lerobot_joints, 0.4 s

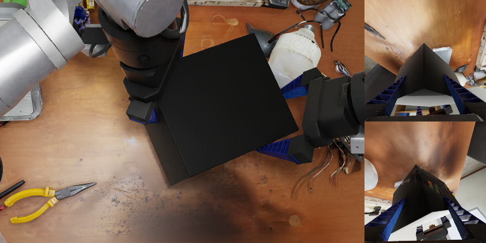R joints -77 -75 91 -114 69 -33 -114, 306 -94 153, -4 52 -85, -88 38 27, 103. L joints -58 44 -43 -92 82 90 -28, 361 80 156, -13 -28 -95, 92 -40 -1, 103. Camera 146 204 847, 22 -21 -95, -4 -98 20
{"right_j1.pos": -77.3, "right_j2.pos": -75.4, "right_j3.pos": 90.7, "right_j4.pos": -114.4, "right_j5.pos": 69.0, "right_j6.pos": -33.4, "right_j7.pos": -113.8, "right_grip.pos": 100, "left_j1.pos": -58.4, "left_j2.pos": 44.4, "left_j3.pos": -42.5, "left_j4.pos": -91.6, "left_j5.pos": 82.4, "left_j6.pos": 89.6, "left_j7.pos": -28.0, "left_grip.pos": 100}

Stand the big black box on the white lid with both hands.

{"right_j1.pos": -76.4, "right_j2.pos": -67.5, "right_j3.pos": 82.8, "right_j4.pos": -98.3, "right_j5.pos": 59.5, "right_j6.pos": -41.6, "right_j7.pos": -125.7, "right_grip.pos": 99, "left_j1.pos": -64.1, "left_j2.pos": 38.7, "left_j3.pos": -41.3, "left_j4.pos": -77.0, "left_j5.pos": 83.4, "left_j6.pos": 88.9, "left_j7.pos": -21.1, "left_grip.pos": 100}
